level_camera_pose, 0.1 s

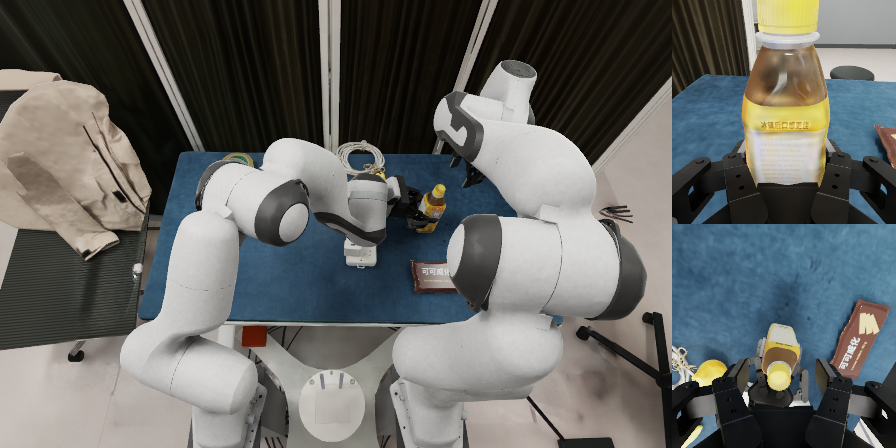R 331 852 647, -7 100 -1, 31 1 -95, 60. L 288 1021 639, 92 37 10, 11 0 -99, 53. Camera 1118, 1 87 50, 100 -1 0
R583713412493600499531501405060 L572755410592537510511500401053

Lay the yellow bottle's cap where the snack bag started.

R579712412498600501530501405060 L575756411593535511512500401013
